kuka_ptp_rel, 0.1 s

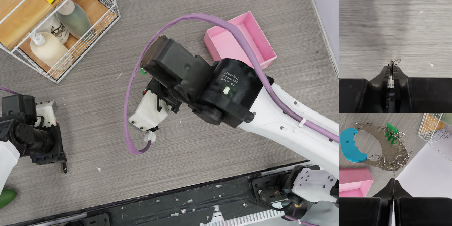R joints 46 98 94 -53 4 -90, 339 -28 234, 43 34 -84, 59 60 54, 2. L joints 0 90 52 -52 0 0, 213 305 49, -1 0 -100, 0 -100 0, 4. Camera 141 5 764, 18 -4 -98, -22 -98 0

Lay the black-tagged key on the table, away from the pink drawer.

R: PTP_REL {A1 0.03, A2 0.05, A3 0.03, A4 -0.04, A5 0.09, A6 0.25}
R: GRIP(0.0)
L: GRIP(0.0)
